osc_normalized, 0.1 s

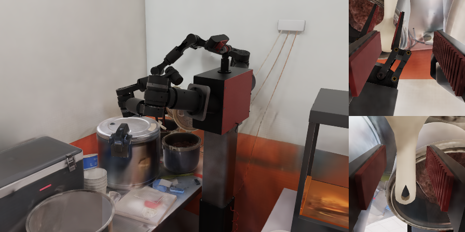R 466 -162 266, -21 11 -97, -49 -87 1, 40. L 430 -97 375, 44 -26 -86, 28 95 -15, 53. Camera -763 1386 1045, 55 -76 -34, -81 -59 0

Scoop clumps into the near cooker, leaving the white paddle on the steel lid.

[0.021, 0.009, 0.001, -0.004, -0.010, -0.026, 1.00, 0.000, -0.008, -0.024, 0.004, -0.007, -0.018, -0.28]
